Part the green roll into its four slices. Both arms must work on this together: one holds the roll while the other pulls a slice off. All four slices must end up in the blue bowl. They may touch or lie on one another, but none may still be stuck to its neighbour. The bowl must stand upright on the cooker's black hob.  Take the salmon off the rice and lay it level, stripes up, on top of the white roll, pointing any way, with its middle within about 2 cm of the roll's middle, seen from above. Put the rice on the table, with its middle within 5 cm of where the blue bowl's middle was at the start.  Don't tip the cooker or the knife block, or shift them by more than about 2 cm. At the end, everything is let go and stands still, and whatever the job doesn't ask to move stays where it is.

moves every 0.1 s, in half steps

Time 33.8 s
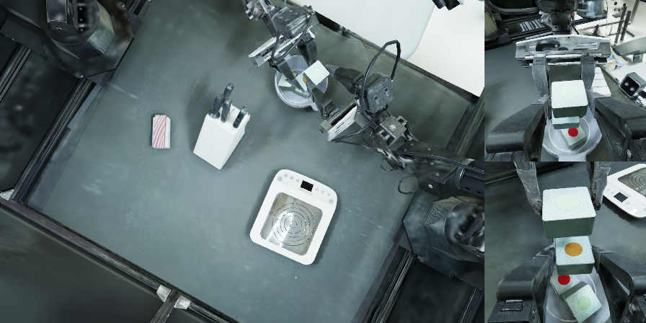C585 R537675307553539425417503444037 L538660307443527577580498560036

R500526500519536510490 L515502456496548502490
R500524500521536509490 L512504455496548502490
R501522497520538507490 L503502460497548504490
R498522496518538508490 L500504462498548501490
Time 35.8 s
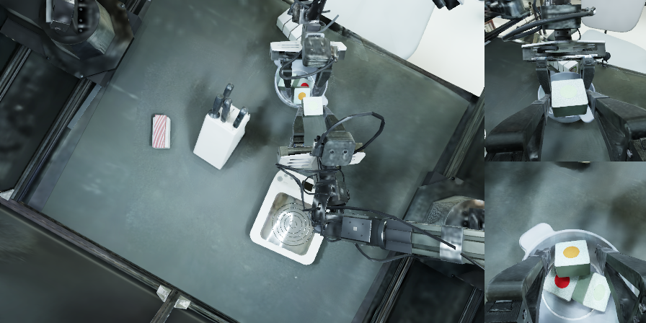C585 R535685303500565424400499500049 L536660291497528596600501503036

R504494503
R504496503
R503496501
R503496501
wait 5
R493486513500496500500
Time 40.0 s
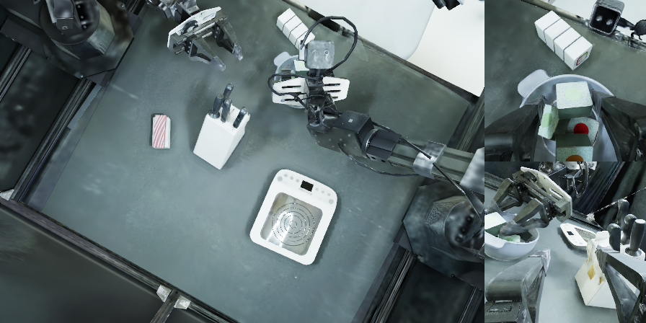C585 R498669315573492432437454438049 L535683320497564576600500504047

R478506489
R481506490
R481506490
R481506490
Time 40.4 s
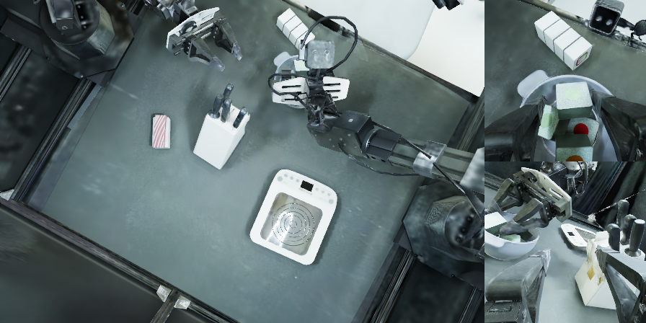C585 R497669315574492433438454437049 L535683321497564576600500504047

R484508491
R486506491
R490506494
R494506497
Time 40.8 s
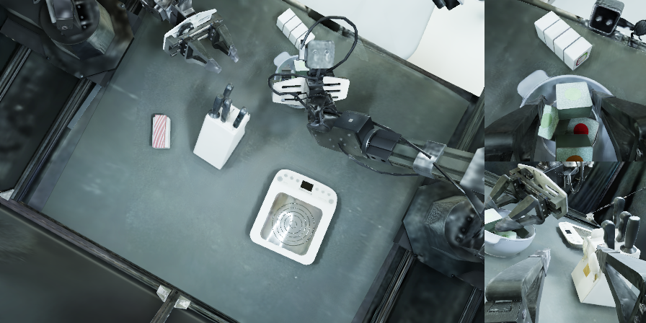C585 R495669314573493432438453438049 L535683321497564576600500503047

R496504497
hold
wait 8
R485500497514492501500 L498486496502496508500
R468498490529484503500 L499472494501494515500
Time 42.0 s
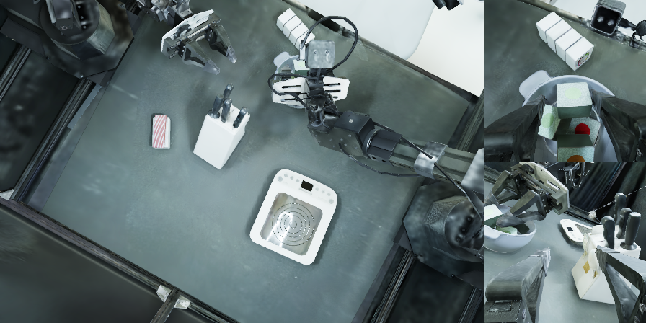C585 R494670314575497434440455434049 L534682320495564577600503505047

R463496486540486499500 L497466490503490526500
R465498485545490499500 L497466490505486534500
R472498490546492496500 L500472491499484537500
R471498488546494496500 L499474489492482536500
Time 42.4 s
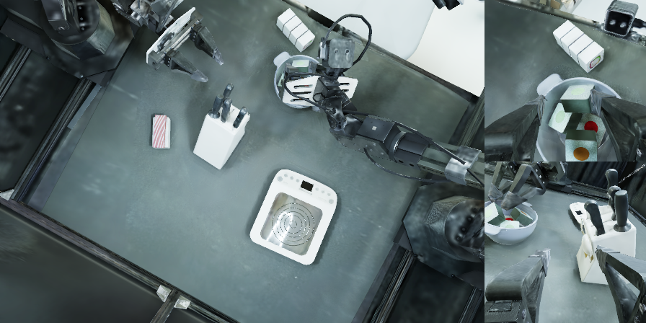C585 R488670311579511439444472422049 L533677319478561576597522510047

R473498487546498496500 L496476488484482534500
R473500487546500496500 L495478487481484533500
R471500484546502496500 L494480485475484529495
R469500480546504496500 L494484485470484525495
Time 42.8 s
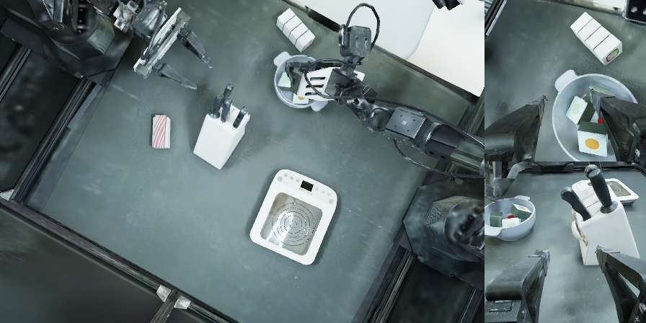C585 R482669308579527444442500418049 L531673317457563565588545515045

R462500471545508499500 L491484487467484522492
R456500465542512502500 L483482486465486523495
R449500452535516515495 L477478492464486517493
R446502445529516525495 L477480492462484509495
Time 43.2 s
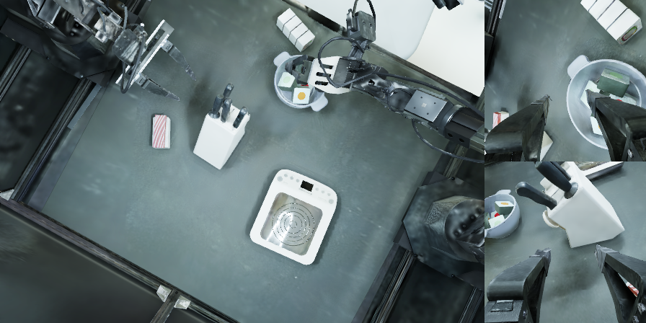C585 R474670303574541447436518425047 L529671315444567549580559510037

R471494459517510518500 L486488494478484501500
R473490453509508525500 L489500497477484494495
R476486447506508533500 L484508495468486492495
R468486431509512538500 L479510495465488485493
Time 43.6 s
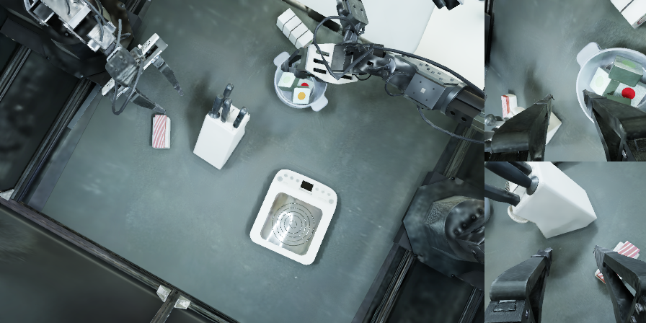C585 R465671294559560447427513433044 L526669314441576528580560505030

R473484433509510534500 L483512498467488481495
R484486449509506525500 L488510499477490483500
R492486456508504519500 L488512499480494479500
R497486461505504518500 L489512501481496476500
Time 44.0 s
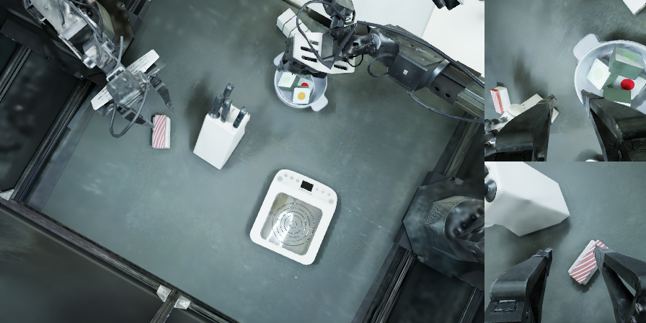C585 R460671287546573449423504437044 L525670314450586514587550499026

R500486466503502514500 L488510499486496478500
R505486475499500507500 L485512492486494474493
R507486483 L483516489483496468493
R509486486 L484516491486500462495
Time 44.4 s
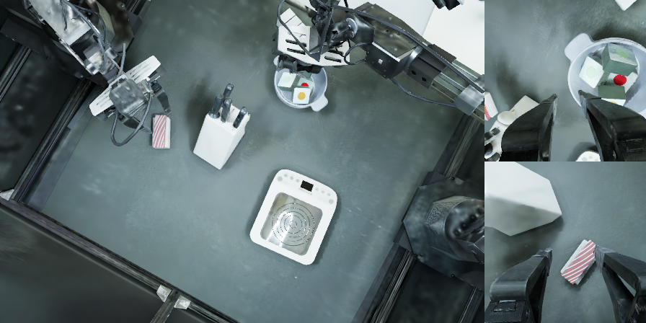C585 R459671285542576450422501437044 L524672314466594505594534495020

R511486487 L486518491492502459500
R511486487 L486516491496504459500
R511486487 L489514492499506460500
R509488491 L491512496500506466500
